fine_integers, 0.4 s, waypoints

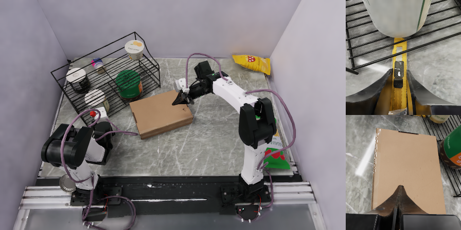R 357 -14 159, -19 90 -39, 92 30 24, 0. L 323 317 20, 88 30 -37, 32 -95 -1, 22. Camera -181 21 963, 51 -3 -86, -2 -100 2
35675,-1437,15904,-11137,-18188,-10265,0,32329,31708,1970,-24278,-3883,-16385,2231

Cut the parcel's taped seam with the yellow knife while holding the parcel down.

35665,-1428,15921,-11127,-18180,-10268,0,29398,30070,1844,-24069,-4205,-16157,0
